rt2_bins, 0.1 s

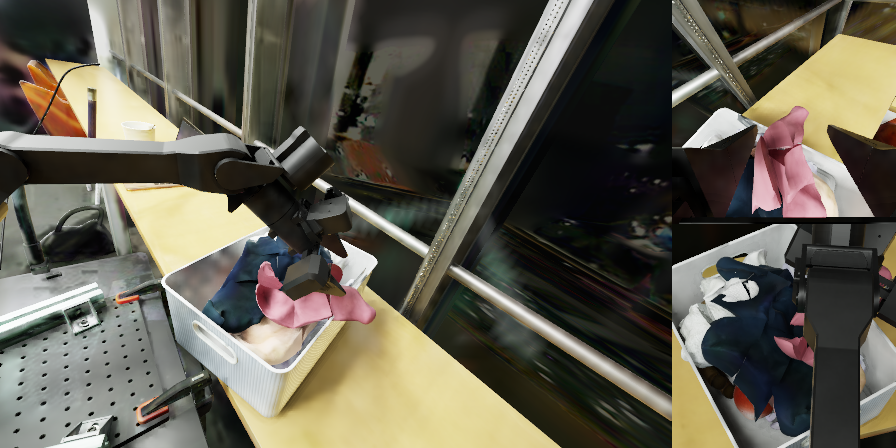R 560 -161 262, 64 -43 -64, -63 -77 -12, 82. Camera 292 -401 545, 61 63 -48, 78 -58 22

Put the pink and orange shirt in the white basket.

0 132 124 121 129 128 123 12
